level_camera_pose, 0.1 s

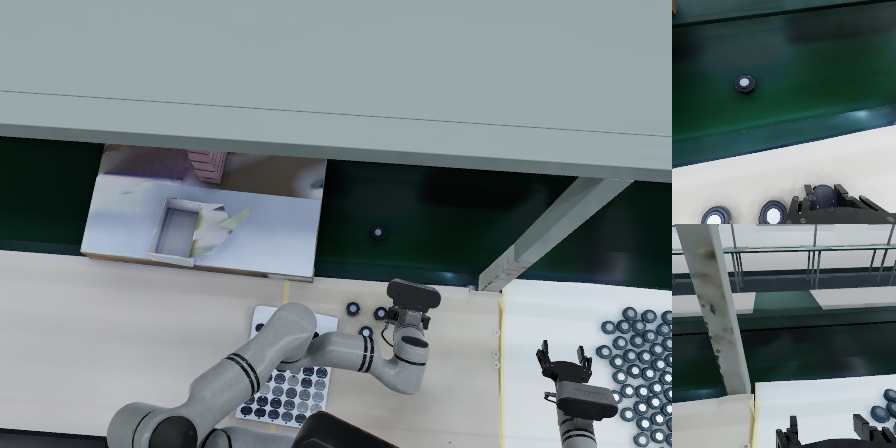R 443 1341 139, 13 58 80, 99 -1 -16, 64. L 152 1432 232, 10 91 41, 97 1 -25, 28. Camera 1459, 0 96 28, 100 0 0
R611835285513558580599499484064 L538858308510591541597501475028

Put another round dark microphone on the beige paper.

L539860307510591541597501475020
